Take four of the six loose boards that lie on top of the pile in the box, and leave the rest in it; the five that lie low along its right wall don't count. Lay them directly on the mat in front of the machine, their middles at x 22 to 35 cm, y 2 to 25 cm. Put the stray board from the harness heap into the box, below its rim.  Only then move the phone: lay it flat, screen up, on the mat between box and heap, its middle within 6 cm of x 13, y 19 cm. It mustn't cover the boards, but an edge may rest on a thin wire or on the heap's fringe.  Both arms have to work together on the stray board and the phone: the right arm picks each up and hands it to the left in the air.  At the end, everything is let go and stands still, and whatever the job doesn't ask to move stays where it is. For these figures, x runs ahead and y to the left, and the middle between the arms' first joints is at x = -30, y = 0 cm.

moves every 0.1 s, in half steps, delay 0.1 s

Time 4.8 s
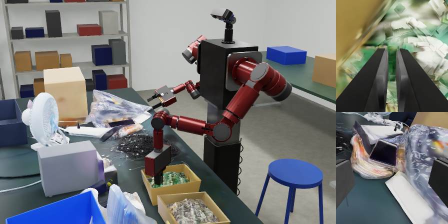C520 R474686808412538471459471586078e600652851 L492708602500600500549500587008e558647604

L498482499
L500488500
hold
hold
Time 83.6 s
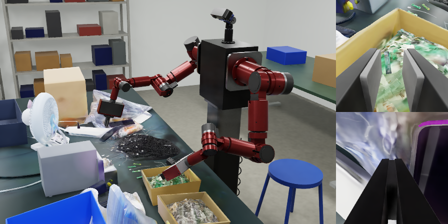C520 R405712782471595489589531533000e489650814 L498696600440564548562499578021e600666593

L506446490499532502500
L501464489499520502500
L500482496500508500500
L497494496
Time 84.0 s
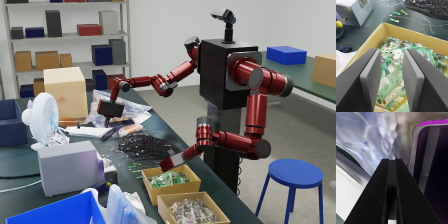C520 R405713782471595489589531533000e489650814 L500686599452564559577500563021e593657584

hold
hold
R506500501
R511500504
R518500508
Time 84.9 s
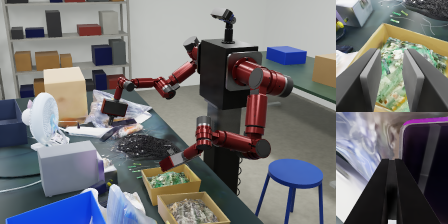C520 R412712784471595489589531534000e493656819 L500686599452564559577500564021e593657584

R537504516
R539504517
R539504517
R530502512
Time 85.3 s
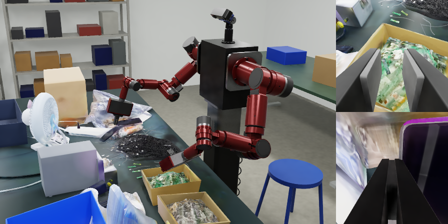C520 R420712787471595489589531534000e499662823 L500686599452564559577500564021e593657584

R522502510
R507490504
R496478500
R494482499
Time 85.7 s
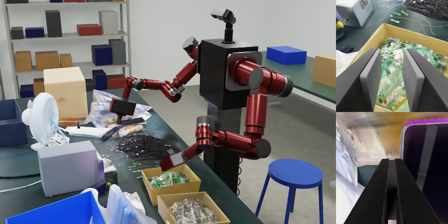C520 R423711788471595490589531534000e501664825 L500686599452564559577500564021e593657584

R496494500
hold
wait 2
R503482502498502503540
R510466503496502507540
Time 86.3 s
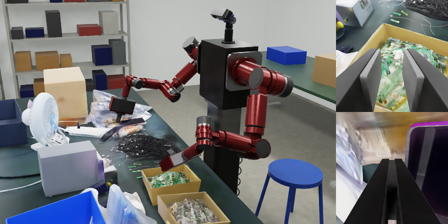C520 R423709788470595489589532533007e501664826 L500686599452564559577500564021e593657584

R529452509492500518540
R549440516488500530540
R579460526486500538527
R600480530485500544508
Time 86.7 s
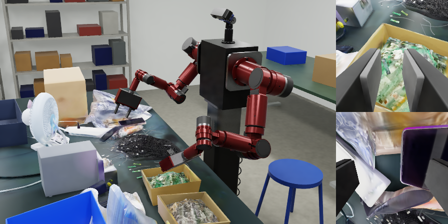C520 R430697790453586482581550530073e514669833 L500686599452564559577500564021e593657584

R614494534486500542500
R618498534484500541500e739504560
R615508532485500540500e751466539
R612522533486502533500
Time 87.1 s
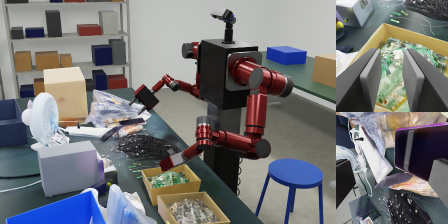C520 R451691796424559472555581521077e556674846 L500686599452564559577500564021e593657584

R587550525489502524500
R564580522493502517500
R536568513494502510500
R520558509497504501500
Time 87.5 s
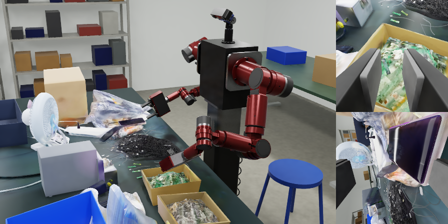C520 R466699800414539468537592514077e591663841 L500686599452564559577500564021e593657584

R507534504499502502500
R503522502499500502500
R502510501
hold
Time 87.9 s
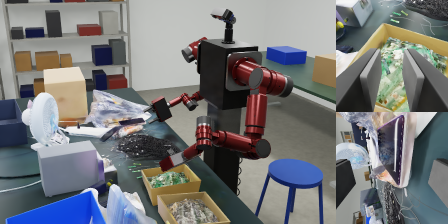C520 R468706801413538468535593513077e594663835 L500686599452564559577500564021e593657584

hold
hold
R492500498
R486500497
R477500492
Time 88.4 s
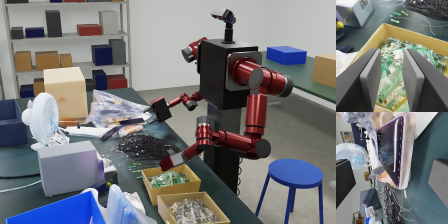C520 R467707801413538468536593513077e593664835 L500686599452564559577500564021e593657584

R470500488
R468498487
R468496487
R475496488
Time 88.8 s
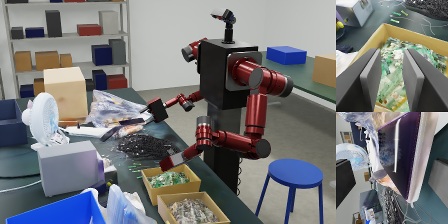C520 R461707799413538469536593513077e588667835 L500686599452564559577500564021e593657584

R480498491
R491500495
hold
hold
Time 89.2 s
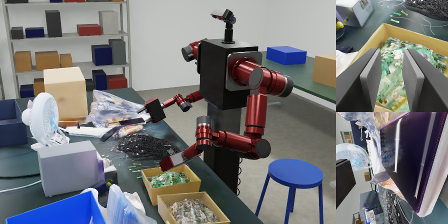C520 R458707797413538468535593513077e585669835 L500686599452564559577500564021e593657584

hold
R498494499500498500460
R498488499500498500460
R500484500500500500460
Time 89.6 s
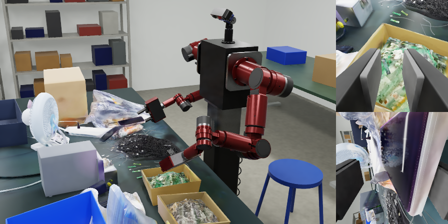C520 R457706797413538468535593513051e584669836 L500686599452564559577500564021e593657584

R500482500500500500460
R500480500499500502472
R500480500499500502485
R501484498500500500486
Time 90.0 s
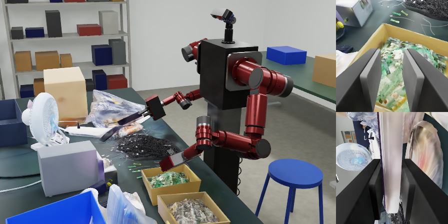C520 R457702797413537468535593513015e584669838 L500686599452564559577500564021e593657584

R500486500500500500486
R500488500
R500492500
R500484500499500502490
